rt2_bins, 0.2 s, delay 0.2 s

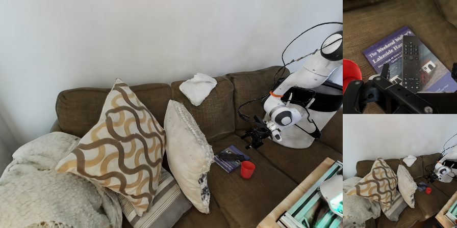R 467 -110 149, 37 56 -74, 83 -55 0, 88. Camera 63 743 873, 69 -47 -55, -52 -85 7

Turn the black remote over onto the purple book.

1 128 128 128 128 128 128 0
